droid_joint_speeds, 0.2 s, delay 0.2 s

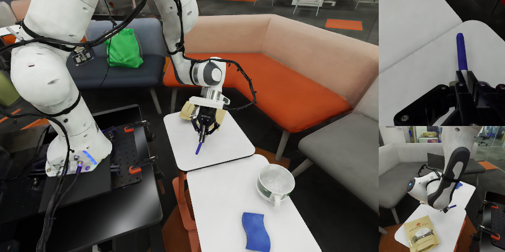R joints 15 43 -5 -118 -27 126 -18, 426 -14 69, -41 -50 -77, -77 64 -1, 10. Camera 218 -551 699, 20 70 -69, 95 -32 -5

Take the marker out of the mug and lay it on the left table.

[0.00, 0.10, 0.01, 0.05, -0.01, 0.03, 0.03, 1.00]
